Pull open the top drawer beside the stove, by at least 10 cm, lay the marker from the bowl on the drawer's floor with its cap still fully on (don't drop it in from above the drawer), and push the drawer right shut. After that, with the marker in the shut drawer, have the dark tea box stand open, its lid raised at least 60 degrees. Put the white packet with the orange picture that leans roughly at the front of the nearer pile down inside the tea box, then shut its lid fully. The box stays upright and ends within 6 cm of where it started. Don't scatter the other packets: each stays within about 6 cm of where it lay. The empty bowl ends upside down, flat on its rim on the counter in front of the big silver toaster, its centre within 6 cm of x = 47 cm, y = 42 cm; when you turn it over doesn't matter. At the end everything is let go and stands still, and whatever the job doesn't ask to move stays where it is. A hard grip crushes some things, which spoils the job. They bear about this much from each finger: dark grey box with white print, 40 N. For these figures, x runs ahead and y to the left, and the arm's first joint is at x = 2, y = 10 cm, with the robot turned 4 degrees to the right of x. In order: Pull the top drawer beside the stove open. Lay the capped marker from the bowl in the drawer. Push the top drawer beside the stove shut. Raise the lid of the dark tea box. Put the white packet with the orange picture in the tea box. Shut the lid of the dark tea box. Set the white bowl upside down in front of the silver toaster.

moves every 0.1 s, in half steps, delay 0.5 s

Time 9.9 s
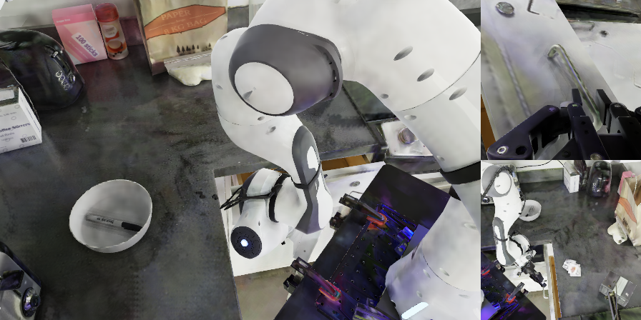C549 R544712396547560565465580451022e519556350

R505496480
R503496483
R501496489
R501496494
R501496498
R499496502
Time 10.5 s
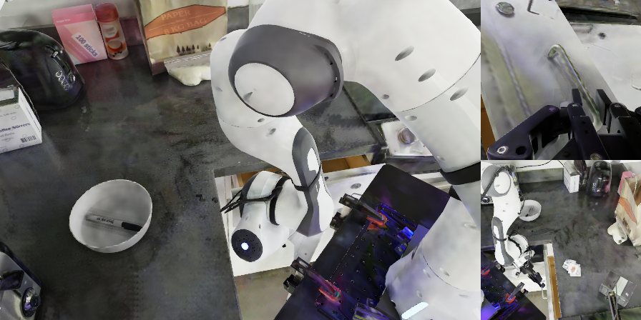C549 R545712394547560565465580451022e518556350

R499496502
R500496504
R500496504
R500496504
R500496504
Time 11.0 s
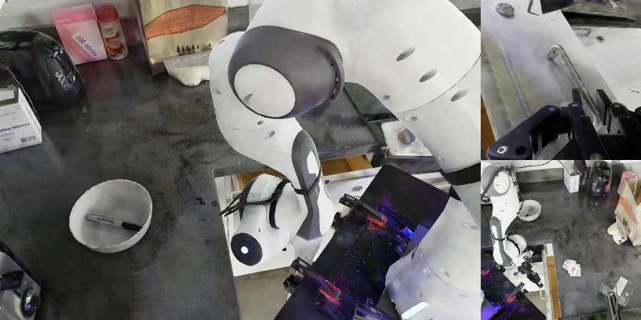C549 R545712392547560564465580451022e518555349

R500496504
R498496503
R491480488488500498514
R483466474476500498508
R478450469461498496508
R478436474448488494500
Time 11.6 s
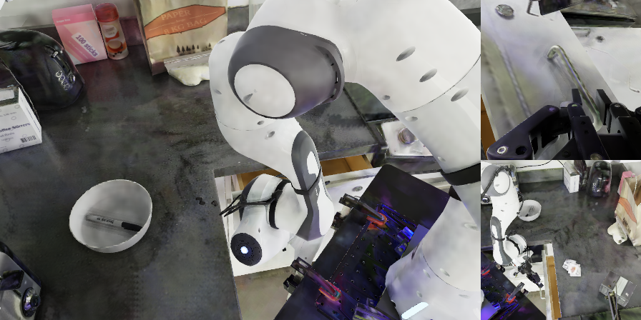C549 R545712391548560564464580452022e518555349

R477420480448476491512
R472410480450466487512
R459402479461454484509
R447398477469444482500
R440418489475438483500
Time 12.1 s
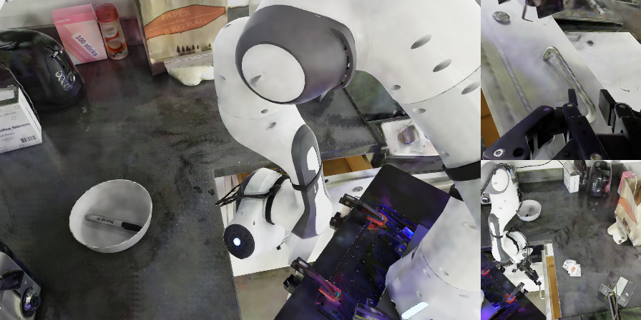C549 R542709387549566557459575448030e522549349

R440438505478436485500
R447466525481438485500
R451488534483442486500
R457504535482446487500
R469512531485458489500
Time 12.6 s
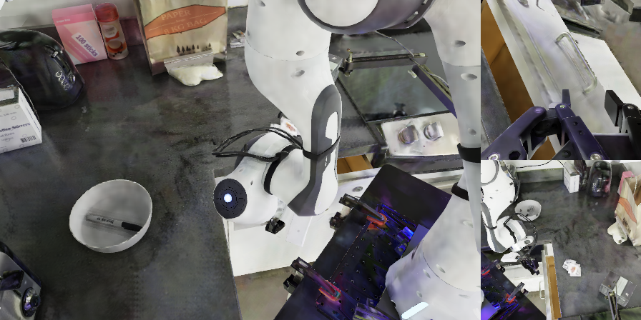C549 R534693384543577548470562428042e535531349

R471514534487462490500
R470514536488464489500
R470514536490464490500
R471514534490464490500
R472516533489466491500
